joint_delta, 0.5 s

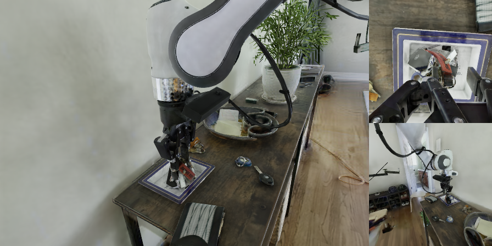R joints -6 34 17 -101 -13 135 15, 657 104 84, 0 1 -100, 0 100 1, 42. Camera 380 452 396, 53 -73 -43, -83 -56 -8

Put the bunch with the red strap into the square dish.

R511532503548489482512499
